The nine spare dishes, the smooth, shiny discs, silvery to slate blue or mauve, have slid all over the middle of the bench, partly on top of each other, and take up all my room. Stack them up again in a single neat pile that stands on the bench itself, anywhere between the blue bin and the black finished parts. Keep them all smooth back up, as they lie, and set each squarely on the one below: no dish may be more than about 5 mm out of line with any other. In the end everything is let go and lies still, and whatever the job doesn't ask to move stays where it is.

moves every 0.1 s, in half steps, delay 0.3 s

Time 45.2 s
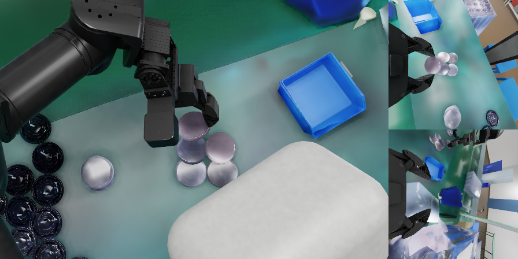C580 R611720318449560562577499564092e610700204 L502756292523592469403522494058e436661264

L489502498501502502490e492498495
L457508492505502508490e474490488
L415516483510504515490e449480476
L381520470513506520490e430470462
L363516457514508522490e418462446
L362510444515510519490e412458433
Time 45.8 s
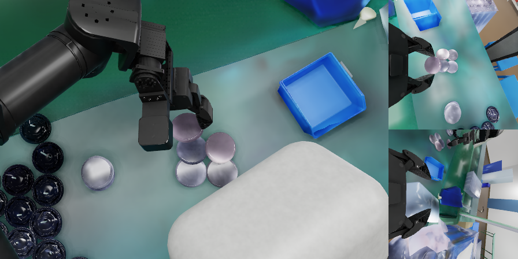C580 R611720318449560562577499564092e610700204 L496758291519594472402519496058e432660262

L373502436517510515490e413456420
L395494430518508512490e418458410
L423488428519508507490e429462405
L452484433517506501490e443470408
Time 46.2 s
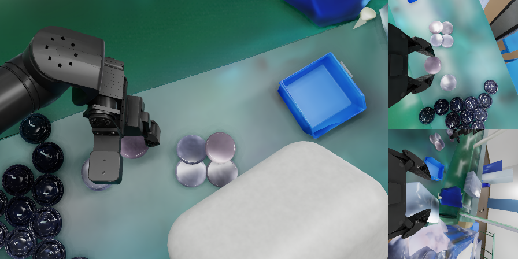C580 R611720318449560562577499564092e610700204 L469761283503598482400504504058e417653251

L475482442515504497490e456478417
L492482458512504497490e471486436
L500488474508502497490e484492460
L503494491e495496484
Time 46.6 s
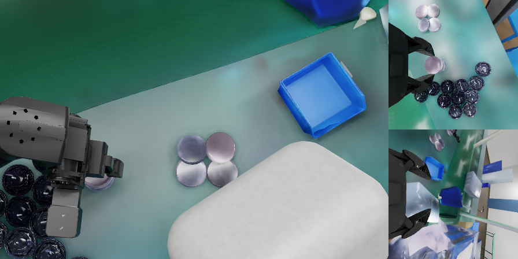C580 R611720318449560562577499564092e610700204 L455759270498600495400499509058e404646234

hold
hold
hold
hold
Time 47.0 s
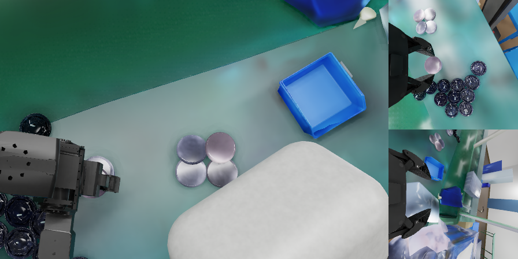C580 R611720318449560562577499564092e610700204 L454757266500600500401500511058e400644227

L501508509
L501516516
L500520519
L500520519
L500518519
L499514517
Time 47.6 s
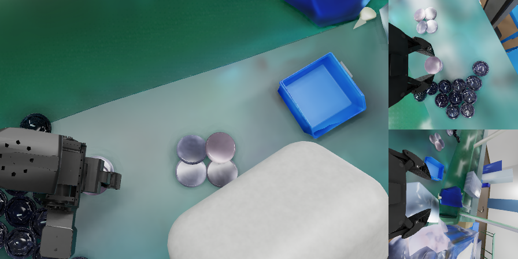C580 R611720318449560562577499564092e610700204 L455758268500600500401500511058e401645229

L500512514
L501512509
L500514504
L499510503500500500519
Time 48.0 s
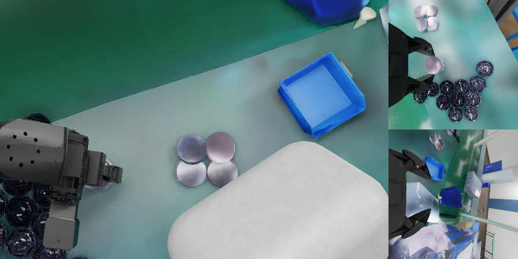C580 R611720318449560562577499564092e610700204 L455762271500600500401500511058e403646232

L497506502500500500519
L498492501500500500515
L500478500498500501506
L498470501
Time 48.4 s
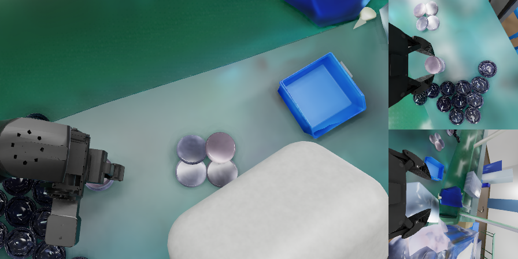C580 R611720318449560562577499564092e610700204 L455763272500600500401500511065e403646233

L500468504
L500480504
L500492504
hold
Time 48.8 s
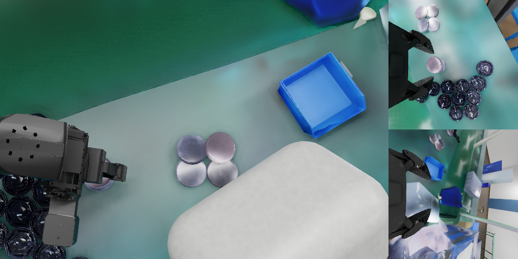C580 R611720318449560562577499564092e610700204 L455759271499600499401499511075e403645232

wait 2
L503498505502498499500e500500500
L511500517504494500500e504504507
L523504533504490500500e510510520
L539508546504486500500e517516534
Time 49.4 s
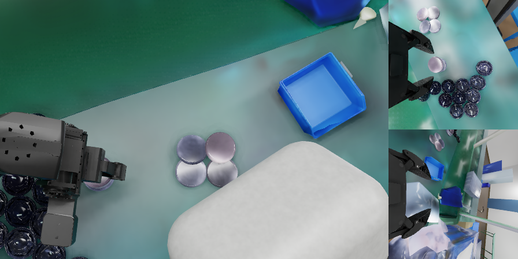C580 R611720318449560562577499564092e610700204 L455758271499600500401499511075e403644232

L546510561507478500500e524520541
L557510566506474498500e530524547
L564512566506470498500e535530551
L571514566504466500500e542536554
